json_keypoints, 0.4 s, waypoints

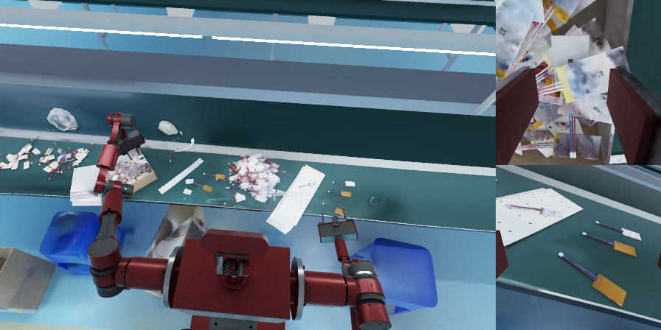R 390 -421 121, 94 0 -35, 10 -95 29, 92. L 638 626 126, 1 1 -100, 67 -74 0, 41. Camera -136 -41 1335, 53 3 -84, 8 -100 1
{"right": {"points": [277.7, -421.0, 163.2, 384.4, -368.1, 105.3, 396.0, -474.4, 137.3]}, "left": {"points": [637.6, 624.8, 245.6, 659.1, 603.4, 125.6, 617.9, 648.7, 125.7]}}

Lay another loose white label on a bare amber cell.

{"right": {"points": [277.7, -420.7, 163.4, 384.4, -367.9, 105.5, 395.9, -474.2, 137.5]}, "left": {"points": [635.6, 579.2, 248.2, 646.5, 554.4, 127.3, 626.3, 612.7, 129.3]}}
